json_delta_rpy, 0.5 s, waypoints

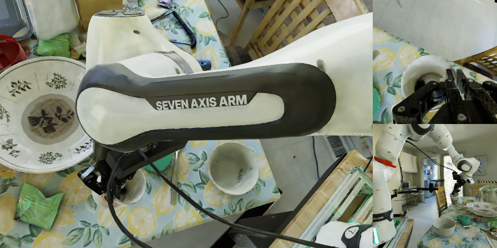R 489 345 207, -39 46 -80, 16 89 43, 9. Camera 404 355 795, 15 -35 -92, -68 -71 16

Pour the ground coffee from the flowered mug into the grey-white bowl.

{"arm": {"position": {"x": -57.4, "y": -60.2, "z": 11.8}, "rotation": {"roll": 7.5, "pitch": -11.5, "yaw": 9.3}, "grip": 0.00}}
